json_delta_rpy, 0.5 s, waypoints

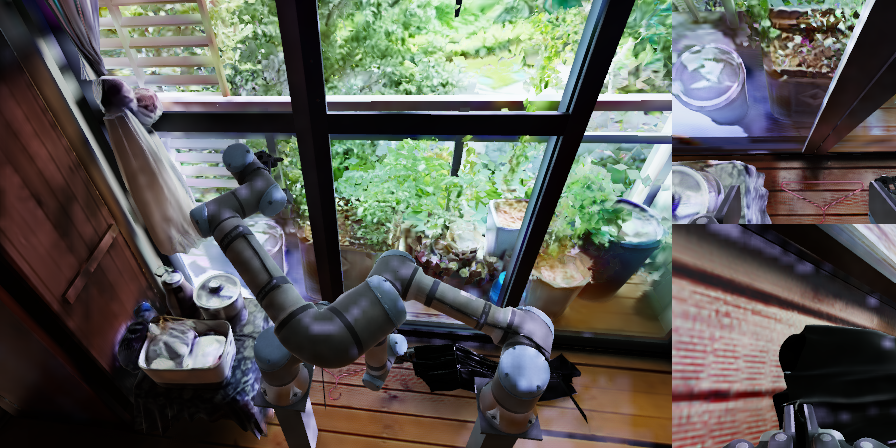R 355 -82 88, 23 -63 -74, 10 -74 67, 10. L 374 394 910, 46 -1 -89, 1 -100 2, 88. Camera -560 -2 1703, 73 16 -67, 15 -99 -7

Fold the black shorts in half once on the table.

{"right": {"position": {"x": 3.2, "y": -84.9, "z": 105.7}, "rotation": {"roll": 6.5, "pitch": 0.2, "yaw": 0.0}, "grip": 0.00}}
